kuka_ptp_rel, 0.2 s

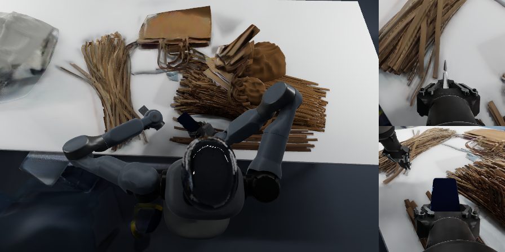R joints -139 -71 63 127 105 22 44, 364 40 74, 50 50 -71, 70 -71 -1, 82. L joints -1 -25 56 -118 -140 -15 -80, 393 312 46, 23 25 -94, 71 -70 -1, 14. Camera -22 38 1215, 33 2 -95, 1 -100 -2

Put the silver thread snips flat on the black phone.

R: PTP_REL {A1 -0.53, A2 -0.75, A3 0.84, A4 -0.44, A5 0.54, A6 -0.13, A7 0.51}
R: GRIP(41.2)
L: PTP_REL {A1 -2.32, A2 3.92, A3 -0.96, A4 -1.76, A5 -1.29, A6 9.38, A7 1.62}
L: GRIP(0.0)
